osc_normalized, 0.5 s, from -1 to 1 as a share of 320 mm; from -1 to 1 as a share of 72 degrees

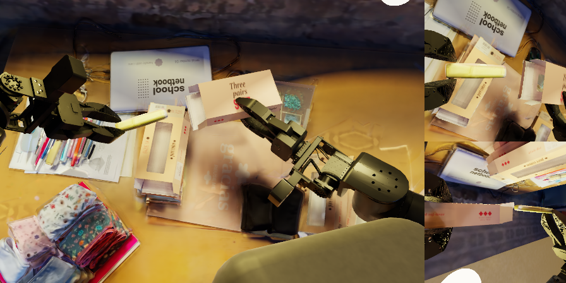R 464 27 197, 62 78 -8, 9 3 100, 34. L 400 300 196, 18 -53 -83, -90 -42 8, 27. Camera 152 75 869, 31 2 -95, 5 -100 0

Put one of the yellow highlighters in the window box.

[0.000, 0.000, 0.000, 0.000, 0.000, 0.000, 0.32, 0.006, -0.088, 0.061, -0.010, 0.020, -0.120, 0.65]
